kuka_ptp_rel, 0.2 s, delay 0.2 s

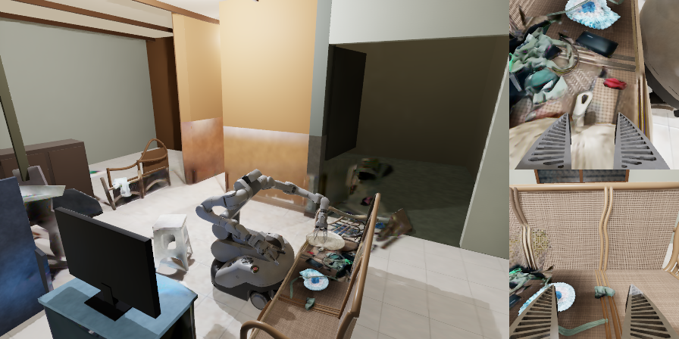R joints -124 4 10 -162 6 -20 8, 348 -260 250, 93 2 -37, 2 -100 -1, 118. L joints 23 66 37 -75 -10 2 -77, 468 353 71, 4 -47 -88, -99 -14 3, 79. Camera 887 -1717 1359, -43 85 -30, 89 45 0

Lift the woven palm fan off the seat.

L: PTP_REL {A1 -0.15, A2 -0.01, A3 0.21, A4 0.22, A5 -0.49, A6 0.04, A7 0.03}
L: GRIP(79.1)
